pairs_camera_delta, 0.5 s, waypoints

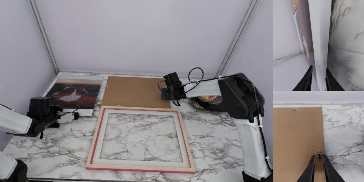R 187 24 920, -3 7 100, 100 4 3, 21. L -384 108 771, -3 -9 100, -5 99 9, 30. Camera 640, 4 -76 -65

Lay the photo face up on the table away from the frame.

R: position x=+0 y=+0 z=+0 grip=-1 | L: position x=-3 y=+13 z=+2 rotation rx=-3.1 ry=+0.1 rz=-1.1 grip=+1
